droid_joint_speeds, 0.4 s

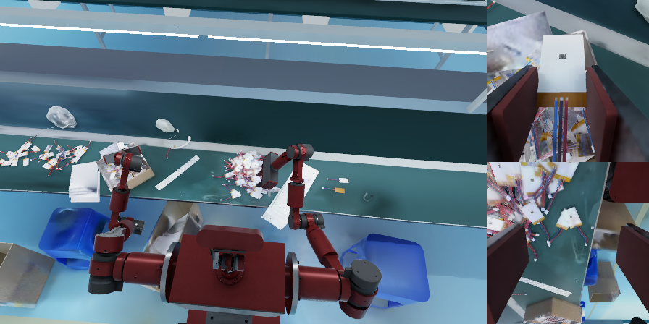R joints 150 -104 -87 -72 19 126 113, 492 -80 183, 0 42 -91, -100 0 0, 54. L joints -115 -73 99 -117 7 105 -32, 586 613 208, 59 36 -72, 48 -88 -4, 27. Camera -136 -41 1335, 53 3 -84, 8 -100 1

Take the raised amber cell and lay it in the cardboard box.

[0.00, 0.00, 0.00, 0.00, 0.00, 0.00, 0.00, 0.41, 0.10, 0.18, -0.18, -0.15, 0.22, -0.01, -0.26, 0.76]
